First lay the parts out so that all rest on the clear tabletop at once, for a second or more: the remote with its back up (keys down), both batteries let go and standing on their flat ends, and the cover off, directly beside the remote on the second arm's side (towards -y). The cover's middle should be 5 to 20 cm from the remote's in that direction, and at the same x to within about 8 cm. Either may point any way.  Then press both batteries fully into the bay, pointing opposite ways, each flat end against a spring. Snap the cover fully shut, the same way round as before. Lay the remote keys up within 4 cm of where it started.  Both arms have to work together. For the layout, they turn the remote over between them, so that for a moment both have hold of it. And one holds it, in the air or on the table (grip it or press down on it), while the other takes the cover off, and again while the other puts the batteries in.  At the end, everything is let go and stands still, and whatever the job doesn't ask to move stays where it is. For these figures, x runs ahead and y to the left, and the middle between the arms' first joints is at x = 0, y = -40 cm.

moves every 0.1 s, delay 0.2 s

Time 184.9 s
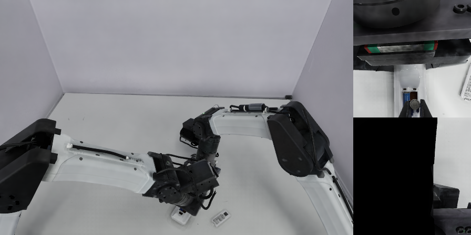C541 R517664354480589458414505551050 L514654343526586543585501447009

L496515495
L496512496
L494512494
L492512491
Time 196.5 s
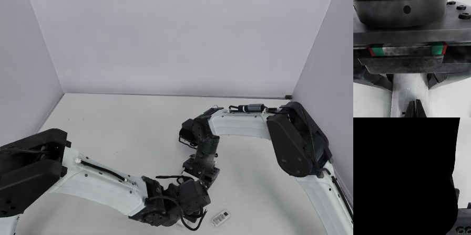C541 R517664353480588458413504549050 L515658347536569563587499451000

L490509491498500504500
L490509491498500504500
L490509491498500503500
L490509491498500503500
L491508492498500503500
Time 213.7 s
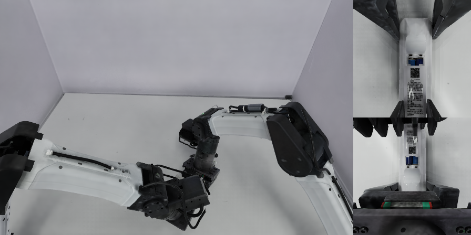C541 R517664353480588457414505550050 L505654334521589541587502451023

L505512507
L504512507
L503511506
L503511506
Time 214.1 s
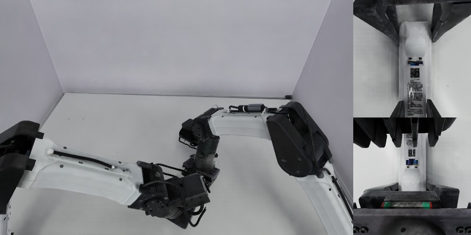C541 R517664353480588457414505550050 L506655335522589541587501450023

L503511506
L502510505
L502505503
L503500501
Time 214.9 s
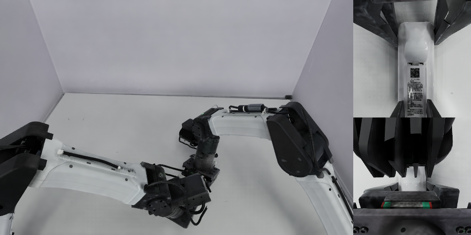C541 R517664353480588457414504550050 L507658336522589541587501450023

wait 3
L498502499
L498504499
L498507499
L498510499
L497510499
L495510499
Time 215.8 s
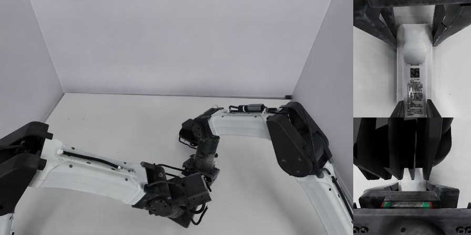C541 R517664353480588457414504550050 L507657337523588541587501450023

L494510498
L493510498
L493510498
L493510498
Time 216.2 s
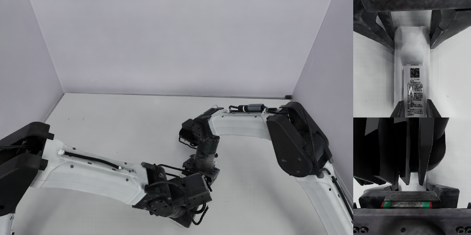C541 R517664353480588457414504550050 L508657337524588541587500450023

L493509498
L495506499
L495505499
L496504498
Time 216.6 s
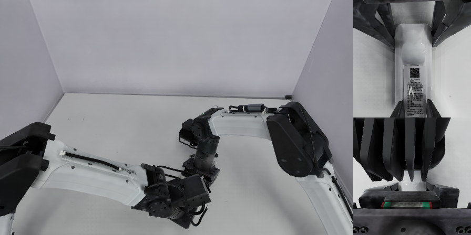C541 R517664353480588457414504550050 L508659337524588541587500450023

L496504498
L496504498
L496503498
L496503498
L496502498
L496502498
L496502498
L496502498
L497501499
L497501499
L497501499
L497501499
L497501499
L497501499
L497501499
L497501499
L497501499
L497501499
L498503500
L499505500
L500506500
L502508500
L501508500
L501507500
L501506500500501501514
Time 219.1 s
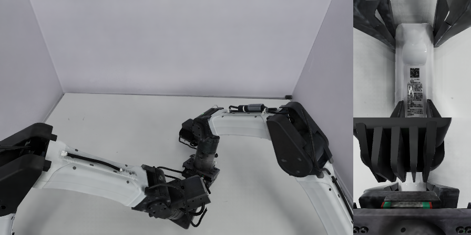C541 R517664353480588457414504550050 L508659337523588542587500451023

L501507500500501501511
L501506500500501501509
L505503502
L506502502
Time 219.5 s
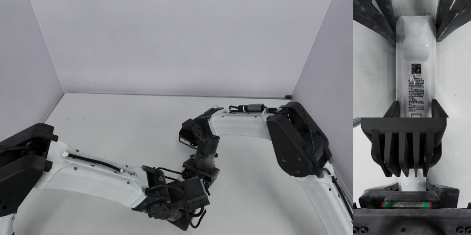C541 R517664353480588457414504550050 L506661336522589540587501450035

L505502503
L505495503
L504488503
L504482502
L505475502
L505476502
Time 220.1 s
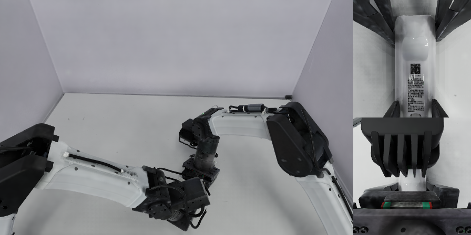C541 R517664353480588458414504550050 L507661336522589540587501450035

L507477503502500497500
L508478504502500495500
L509478505502500495500
L509478505503500495500
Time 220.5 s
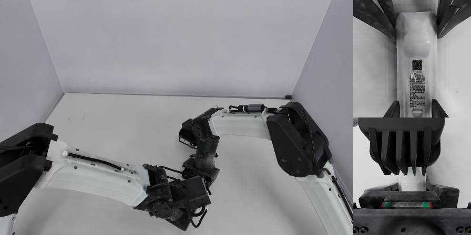C541 R516664353479588458414504550050 L506660335519590538586503450035

L509478504503500495500
L509479505503500494500
L509481505503500494500
L510482505503499494500
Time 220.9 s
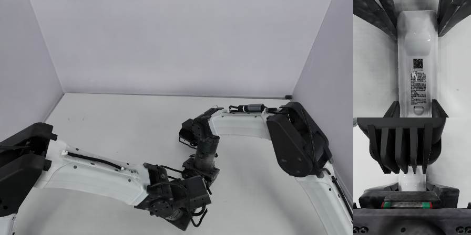C541 R516664353479588458413504550050 L505660335518591538586504449035

L510483505503499493500
L510486505503499494500
L507492503502499496500
L506498502501499497500
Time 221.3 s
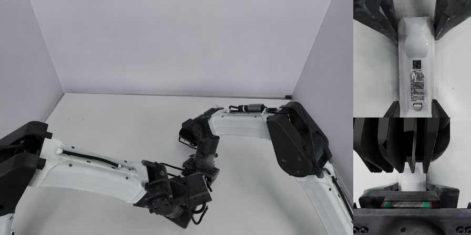C541 R516664353479588458413504550050 L506656336519590539586503449035

L505501501
L503502501
L502503500
L501503500
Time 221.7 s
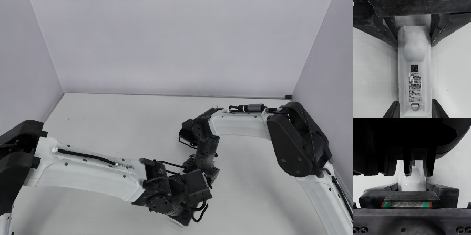C541 R516664353479588458413504550050 L507654336522589540586502449035

L500503500
L499504499
L499504499
L499503500
L499504500
L499503499
L499503499
L499503499500500501466
L499503500500500501466
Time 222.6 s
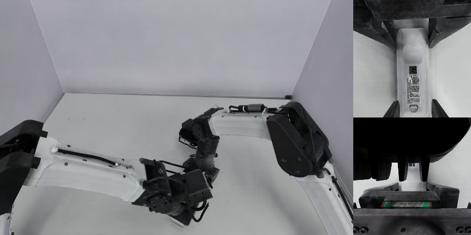C541 R516664353480588458413504550050 L508654336523588541586501450035

L499503500500500501481
L499503500
L499503500
hold
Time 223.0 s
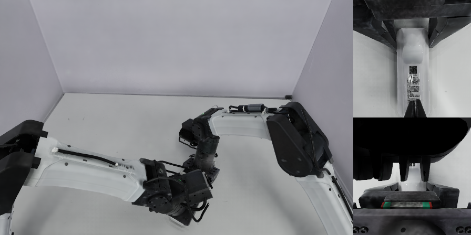C541 R516664353480588458413504550050 L508654336523589541586501450000

L498506500499501500500
L496510499
L495513499498501501500
L494516499
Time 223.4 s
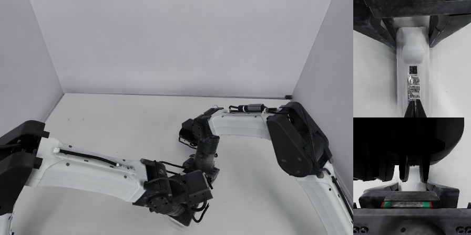C541 R516664353480588458413504549050 L508655336523589541586501450000

L494517499498501502500
L495516499
L494517499
L495516499
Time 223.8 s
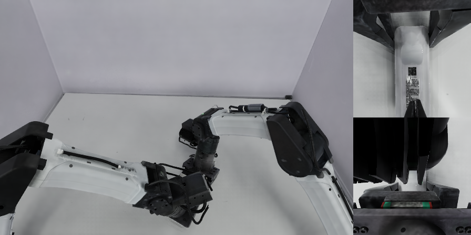C541 R516664353480588458413504549050 L508657336523588541586501450000

L495516499
L495513499
L494511499
L493512498498501502500
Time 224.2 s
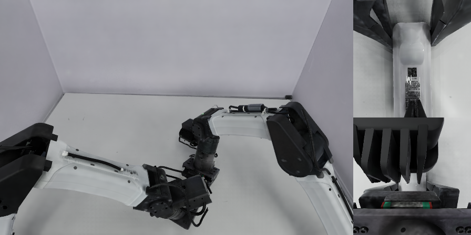C541 R516664353480588458413504549050 L508659337523588541586500450000

L492511498498501503500
L492511498498501503500
L492511498498501503500
L492511498498501503500
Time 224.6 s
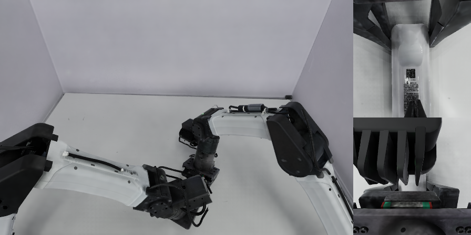C541 R516664353480588458413503549050 L509659337524588541586500450000

L492511498498501503500
L492511498498501503500
L492511498498501503500
L492511498498501503500
L492511498498501503500
L492511498498501503500
L492502498498501503500
L492493498498501503500
L494483499498501503536
L496473500498501503536
L496475500498501503528
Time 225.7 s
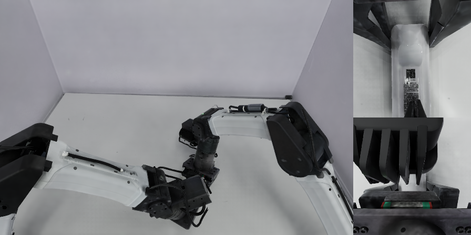C541 R516664353480588458413503549050 L509659337525588541586499450004

L500476500
L501481499
L500483499
L502482499
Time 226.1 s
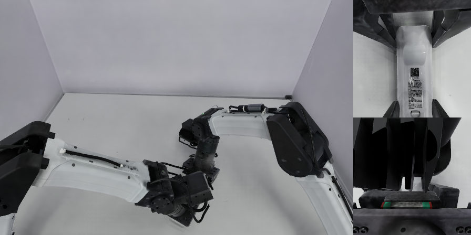C541 R516664353480588458413503549050 L507657337521589540587502450036

L503482499
L504484500
L503488500
L502495500
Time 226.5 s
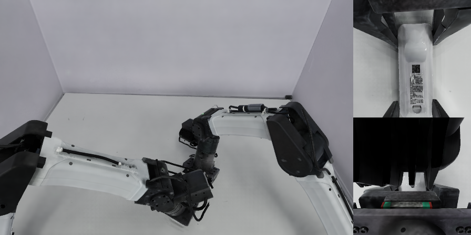C541 R516664353480588458413503549050 L507655337521590539586502449036

hold
L499504500
L499504500
L500504500
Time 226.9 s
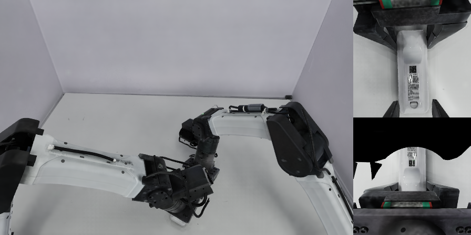C541 R516664353480588458413503549050 L508652337523589539586500449036

L499504500
L500504500
L500504500
L500504500
L500503500
L500503500
L497495501497500498540
L494486502495501495540
L489485503490502489527
L485483503487503483500
L485481502485504478500
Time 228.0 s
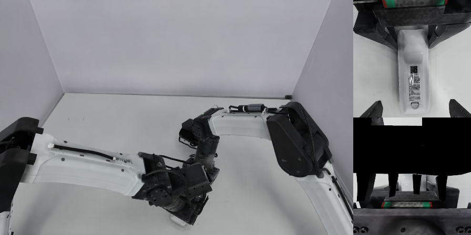C541 R516664353480588458413503549050 L507652337523590536586498449075

L491481501484506475500
R500488500 L496483499484507474500
R500475500 L498485497483508473500
R499470501503500507490 L498485496483508473500
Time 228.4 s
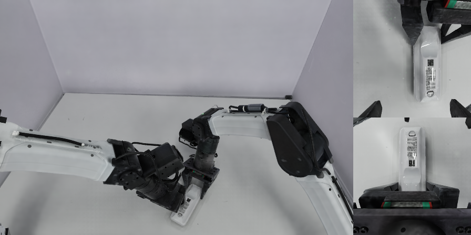C541 R516664353480588458413503549050 L498649340537590524585478452076

R497466503506499515490 L498483495483509472500
R492463503509499523490 L499480495484509472500
R486459507511499530490 L499478495484509471500
R476455511512498536490 L498477495484509471500
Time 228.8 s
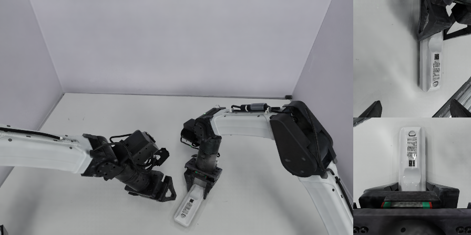C541 R520663353482590460413504548050 L493648342555583509577453457076

R470451512513497539490 L497476495484510471500
R466448511512496542490 L497475495484510471500
R464446509512496543490 L497473495485510470500
R463443508511495545490 L497472495484510470500
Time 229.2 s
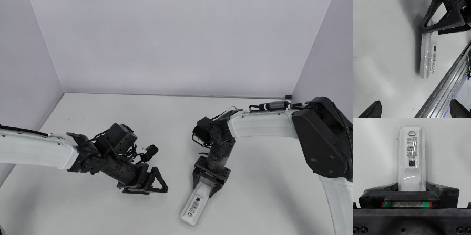C541 R523661354470590470413486547050 L489646344572569496564431466076

R464442508512494545490 L497472495483510471500
R463439509512493546490 L501471496482510472500
R464437509513492546490 L505473496481510473500
R465435508514491546490 L509475494480510473500
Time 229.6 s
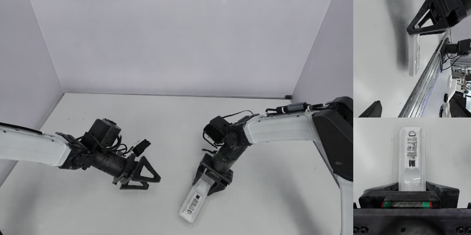C541 R521658355450584479418463543050 L487640346586548486544414474076

R466433508515490546490 L511474495480510473500
R468431507516490546490 L513472495481510473500
R469429507516489546490 L513469496482510473500
R470427506517488546490 L509470494489509479500
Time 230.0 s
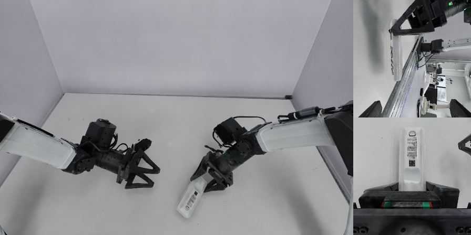C541 R519655356432572486429441538050 L489636348594524476523403490076

R473431504514489540490 L504473492494507484500
R475429503514488539490 L500478490497506489500
R477428501515487540490 L499483490500505493500
R479426500517487542490 L498489490500505496500
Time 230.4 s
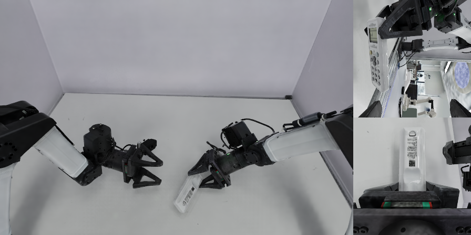C541 R516652359418557492444423530050 L492632349596505471506400502076

R482432498514487536490 L499496491499504499500
R484435497514486534490 L499500492499503500500
R485440495514485532490 L499502494
R489447492513485530490 L499503496
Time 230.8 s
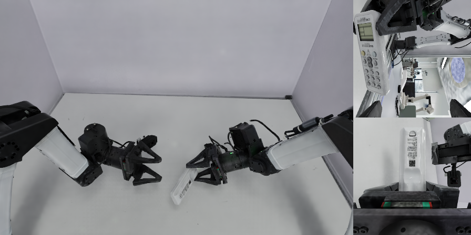C541 R513645361408538497462410521050 L492627348595501469501400501076

R491450490513485528490 L500502498
R492447490514485528490 L500502499
R493445490516485528490 L501502499
R495449488515485524490 L501502499
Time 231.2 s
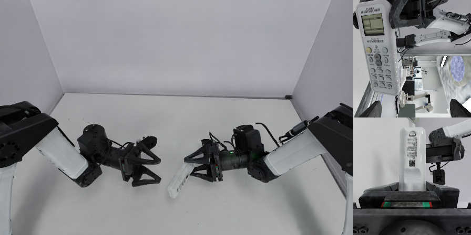C541 R510642363403522499478404516050 L491628347595501468501400501076

R497455486514485519490
R499459484512485515490
R500463484511486512490
R500469484509486509490
